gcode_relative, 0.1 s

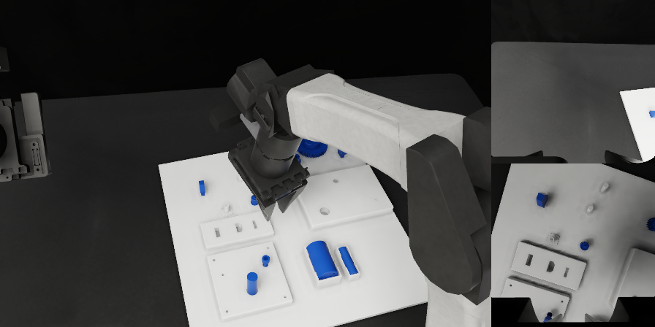R 328 -98 87, 24 11 -96, 44 -90 0, 26. L 342 251 218, 74 -1 -67, 1 -100 2, 74. Camera -126 4 706, 67 -8 -74, -13 -99 0

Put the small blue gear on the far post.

T1 G91 G1 X24.1 Y-11.1 Z-0.2 A1.6 B-3.8 C-2.6 S30.4
